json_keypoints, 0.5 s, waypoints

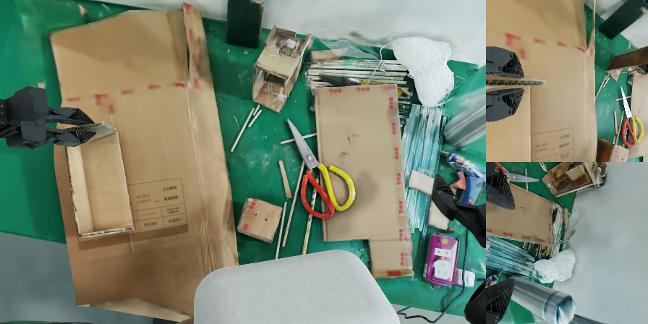R 371 -328 240, 76 24 -60, 29 -96 -3, 92. L 401 370 146, 20 -59 -78, -97 -25 -6, 12. Camera 148 39 1146, 21 2 -98, 10 -100 0
{"right": {"points": [280.1, -357.0, 311.8, 355.3, -273.8, 241.3, 387.4, -381.5, 238.1]}, "left": {"points": [376.3, 440.3, 240.3, 385.2, 365.7, 145.3, 416.3, 373.9, 147.3]}}

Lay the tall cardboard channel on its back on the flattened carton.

{"left": {"points": [376.9, 439.3, 231.6, 392.1, 366.0, 137.3, 411.4, 371.1, 138.6]}}
